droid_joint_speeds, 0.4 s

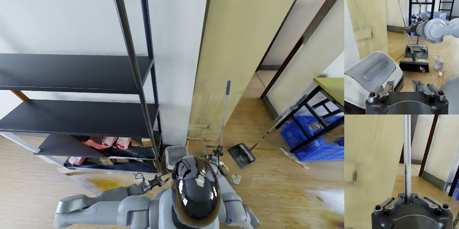R joints -68 59 12 104 27 -11 56, 519 -415 354, 82 -55 -16, -51 -83 22, 13. L joints 41 -2 52 -129 -38 -17 -3, 261 88 364, 46 -79 -41, -86 -50 0, 38. Camera -49 64 1491, 65 -2 -76, -3 -100 -1

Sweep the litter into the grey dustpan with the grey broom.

[-0.02, 0.00, 0.08, -0.02, -0.01, 0.00, -0.08, 1.00, 0.00, 0.00, 0.00, 0.00, 0.00, 0.00, 0.00, 0.60]
